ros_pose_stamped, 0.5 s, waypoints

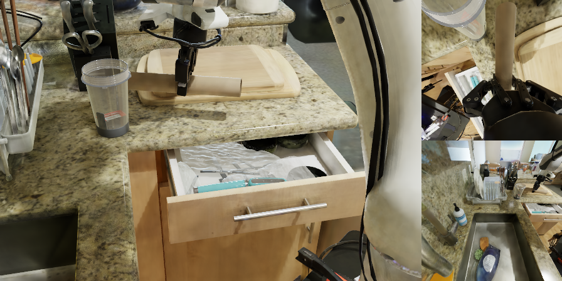R 623 -235 83, 11 7 -99, 55 -84 0, 43. Camera -72 426 555, 57 -62 -54, -73 -68 0
pose: {position: {x: 0.6227, y: -0.2348, z: 0.0828}, orientation: {x: -0.957, y: -0.284, z: -0.063, w: 0.020}}
gripper: {position: 0.0425}

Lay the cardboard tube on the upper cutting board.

pose: {position: {x: 0.6517, y: -0.3819, z: 0.0931}, orientation: {x: -0.911, y: -0.403, z: -0.084, w: -0.017}}
gripper: {position: 0.0421}
